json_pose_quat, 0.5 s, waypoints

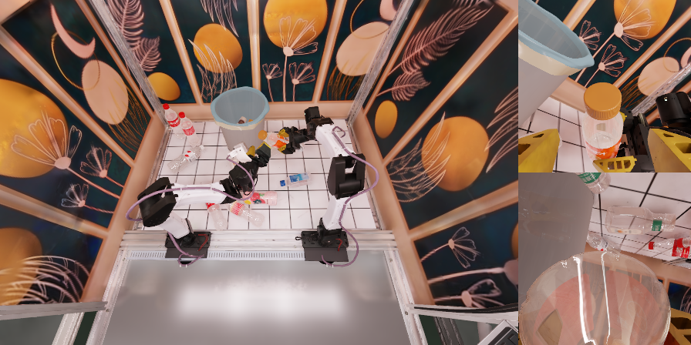R 389 -113 216, 13 82 -56, -97 -1 -24, 56. L 306 -19 297, 96 -27 6, -23 -70 68, 65. Camera -211 -42 954, 51 3 -86, 0 -100 -3
{"right": {"position": [0.389, -0.113, 0.216], "rotation": [0.398, -0.667, 0.580, 0.247], "gripper": 0.056}, "left": {"position": [0.306, -0.019, 0.297], "rotation": [0.354, 0.667, 0.163, 0.635], "gripper": 0.065}}

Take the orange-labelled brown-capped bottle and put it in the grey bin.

{"right": {"position": [0.393, -0.111, 0.219], "rotation": [0.408, -0.667, 0.574, 0.244], "gripper": 0.050}, "left": {"position": [0.308, -0.020, 0.296], "rotation": [0.351, 0.669, 0.160, 0.635], "gripper": 0.066}}
